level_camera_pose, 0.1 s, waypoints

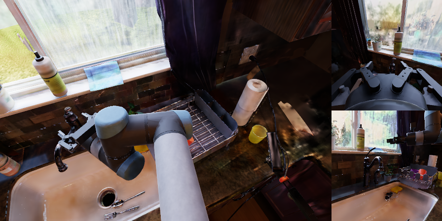R -316 504 351, -80 17 58, 59 0 81, 83. Camera 861, 0 77 63, 100 0 0
R421626338420517558559500581083

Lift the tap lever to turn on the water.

R422626336420517558559500581085
